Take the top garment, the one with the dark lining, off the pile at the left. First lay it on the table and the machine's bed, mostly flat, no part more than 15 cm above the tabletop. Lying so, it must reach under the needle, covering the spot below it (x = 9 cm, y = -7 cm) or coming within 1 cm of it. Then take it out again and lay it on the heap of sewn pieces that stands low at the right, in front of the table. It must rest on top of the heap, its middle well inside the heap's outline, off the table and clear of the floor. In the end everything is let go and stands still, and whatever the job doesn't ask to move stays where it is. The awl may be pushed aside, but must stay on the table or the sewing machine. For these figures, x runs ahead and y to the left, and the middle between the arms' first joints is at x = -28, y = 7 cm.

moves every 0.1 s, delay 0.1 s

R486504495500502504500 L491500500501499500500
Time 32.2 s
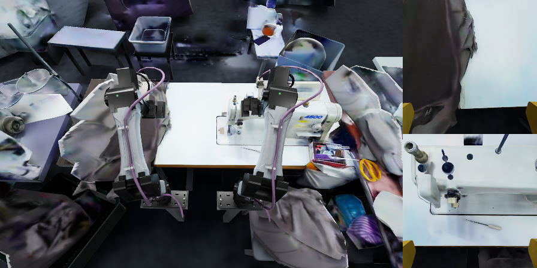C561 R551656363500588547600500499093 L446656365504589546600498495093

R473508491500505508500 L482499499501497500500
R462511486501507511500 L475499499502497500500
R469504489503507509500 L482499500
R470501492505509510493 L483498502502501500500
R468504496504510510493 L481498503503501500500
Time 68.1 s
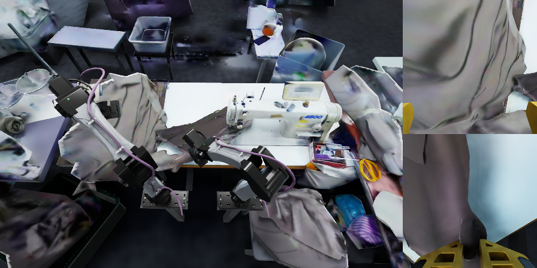C561 R486720343478593529555537425009 L403654364491584554598499517093

R483478487500507500492
R491473491500506501492
R496468493501505502492
R501461496502505503492
R504453497503504505492
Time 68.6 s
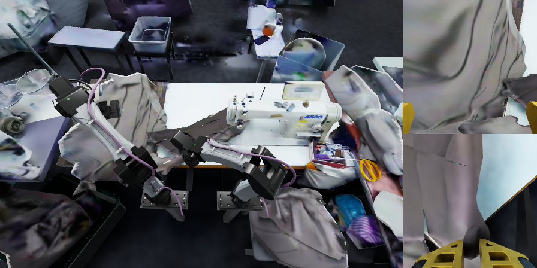C561 R478709340477592531551538423009 L403654364491584554598499517093

R506450498503503505492
R508450498502502505492
R510453497502501504492
R511454497502501504492
R513453499503502504492
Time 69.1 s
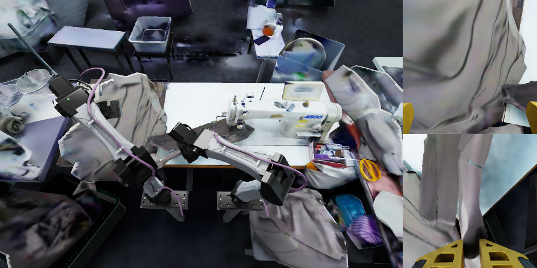C561 R478690340471589535547545424009 L403654364491584554598499517093

R515452501503503505492
R519453503504505505492
R523454505505506505492
R525454507506507506492
R526453509507508506492
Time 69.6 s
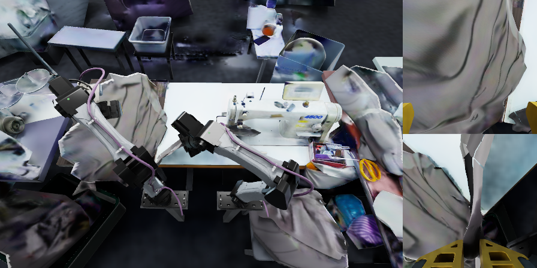C561 R481672341466585540541552425009 L403654364491584554598499517093

R526453510507508506492
R526452510508508506492
R520467507506506504492
R514481503505504502492
R510492501503502500492
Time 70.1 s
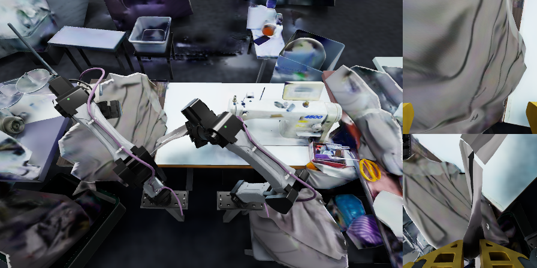C561 R487658343464580548532559425009 L403654364491584554598499517093

R508495502503502500492
R507493503503502501492
R505493503503501502492
R505493503503501502492
R504493502503501502492
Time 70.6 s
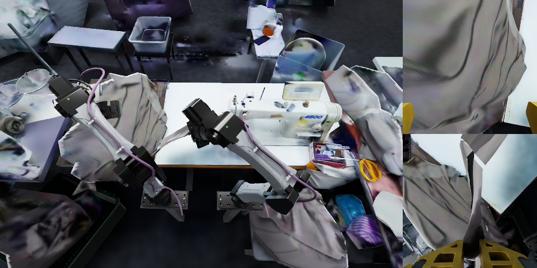C561 R489658343466580549531559425009 L403654364491584554598499517093

R501495502
R499498502
R498499502
R498499502
R498499502
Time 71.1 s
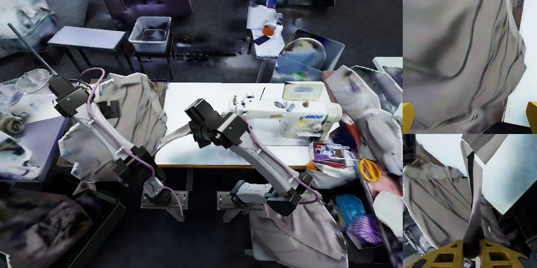C561 R490657343465579550531560426009 L403654364491584554598499517093

R498499502
R498500501
R497499501
R497499501
R497499501
R498500501
R498500501
R498500501
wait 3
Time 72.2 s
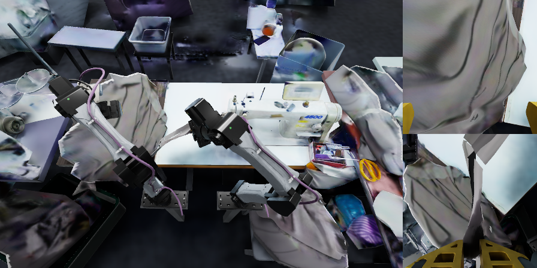C561 R489656344465579551530561427009 L403654364491584554598499517093

hold
R514499496499504498492
R529497492498509497492
R539495489498512496492
R551493484497514495492
R556494481496516494492
R556497481495516493492
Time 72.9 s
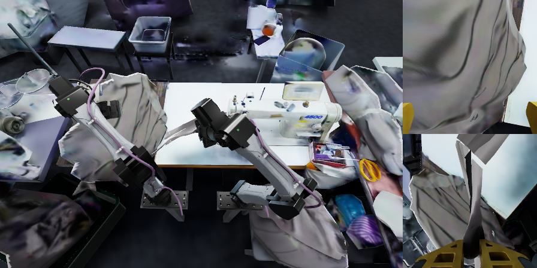C561 R499653342471578555522562424009 L403654364491584554598499517093

R557501481494516492492
R558503481493515491492
R557503481493515491492
R557503480493513491492
R556504479494511490492
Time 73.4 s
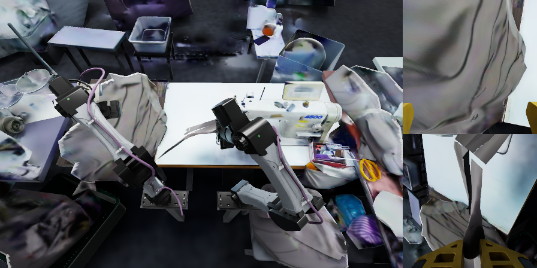C561 R517650340486580558508559420009 L403654364491584554598499517093

R554505478493509490492
R534506479493503493492
R530505480493501494492
R531506480493500495492
R537504481493503495492
